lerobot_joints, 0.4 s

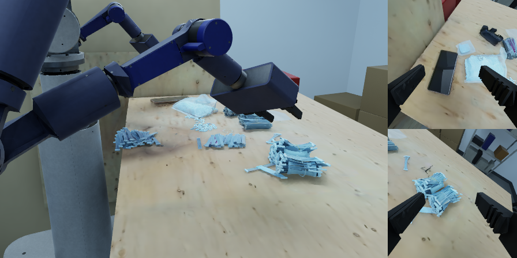R joints -119 67 100 -140 21 57 -18, 428 -359 156, 80 9 -59, 33 -89 32, 63. L joints 96 102 -69 -122 29 81 -22, 394 372 162, 65 9 -75, 20 -98 6, 70. Camera -4 -915 365, 36 87 -33, 93 -38 0
{"right_j1.pos": -119.0, "right_j2.pos": 67.5, "right_j3.pos": 100.1, "right_j4.pos": -140.5, "right_j5.pos": 21.0, "right_j6.pos": 57.3, "right_j7.pos": -17.5, "right_grip.pos": 77, "left_j1.pos": 96.0, "left_j2.pos": 102.0, "left_j3.pos": -68.7, "left_j4.pos": -122.4, "left_j5.pos": 28.7, "left_j6.pos": 81.0, "left_j7.pos": -22.5, "left_grip.pos": 85}

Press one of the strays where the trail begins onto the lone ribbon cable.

{"right_j1.pos": -115.9, "right_j2.pos": 68.0, "right_j3.pos": 96.7, "right_j4.pos": -140.7, "right_j5.pos": 20.4, "right_j6.pos": 63.1, "right_j7.pos": -19.4, "right_grip.pos": 65, "left_j1.pos": 92.7, "left_j2.pos": 105.6, "left_j3.pos": -67.6, "left_j4.pos": -119.0, "left_j5.pos": 31.0, "left_j6.pos": 85.4, "left_j7.pos": -24.8, "left_grip.pos": 77}
